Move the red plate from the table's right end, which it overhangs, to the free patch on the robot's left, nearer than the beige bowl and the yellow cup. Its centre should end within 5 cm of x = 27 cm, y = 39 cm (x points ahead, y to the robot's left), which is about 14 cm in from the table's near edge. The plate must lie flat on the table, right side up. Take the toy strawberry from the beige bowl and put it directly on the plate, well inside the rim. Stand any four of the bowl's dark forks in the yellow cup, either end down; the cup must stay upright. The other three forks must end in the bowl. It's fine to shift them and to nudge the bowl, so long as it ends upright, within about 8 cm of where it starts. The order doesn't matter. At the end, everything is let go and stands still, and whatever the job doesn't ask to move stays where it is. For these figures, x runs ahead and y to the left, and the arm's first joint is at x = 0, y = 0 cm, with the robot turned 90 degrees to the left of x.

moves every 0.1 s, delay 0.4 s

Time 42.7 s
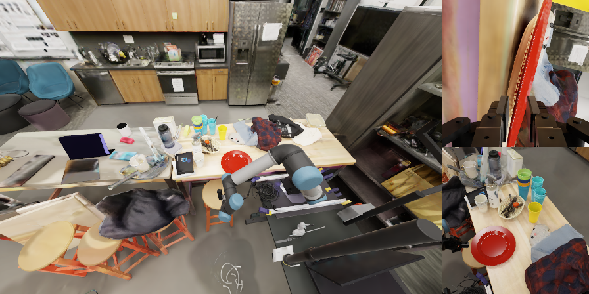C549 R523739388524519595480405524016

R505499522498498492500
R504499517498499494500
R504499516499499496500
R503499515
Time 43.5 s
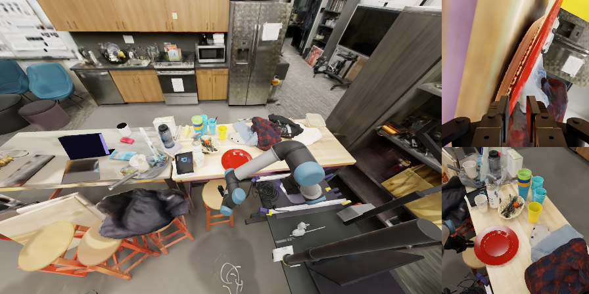C549 R525738397524519595465410527016

R502499512
R502499511
R502499510
R502499509
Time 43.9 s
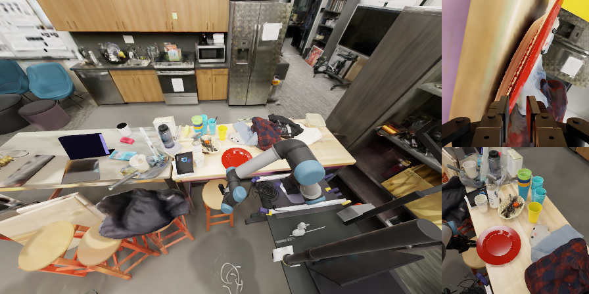C549 R526738400524519595465410527016

R501499508
R501499507
R501499507
R501499507
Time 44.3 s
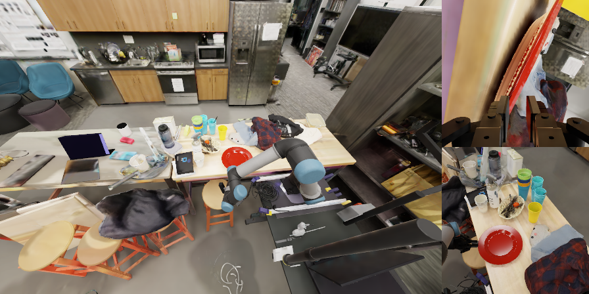C549 R526738402524519595465410527016

R501500506
R500500506
R500500506
R500499506
